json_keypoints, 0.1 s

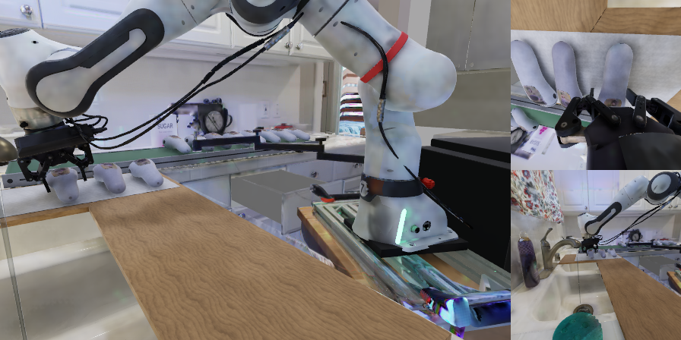R 739 -191 39, -1 -38 -92, 87 45 -19, 76. Camera 400 591 237, -16 -96 -22, -99 17 0
{"arm": {"points": [739.6, -145.2, 149.6, 697.0, -212.5, 47.9, 780.3, -169.2, 29.4]}}

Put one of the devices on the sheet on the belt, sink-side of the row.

{"arm": {"points": [739.2, -147.6, 145.6, 700.6, -214.0, 42.6, 781.0, -172.8, 26.8]}}
